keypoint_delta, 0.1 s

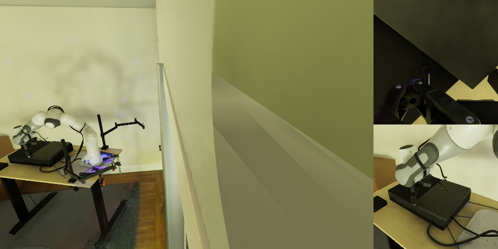R -1594 1140 1740, 0 100 6, 53 5 -85, 75. Camera 1154, 0 41 91, 100 0 0

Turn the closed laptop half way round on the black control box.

R497510561512493525503503511
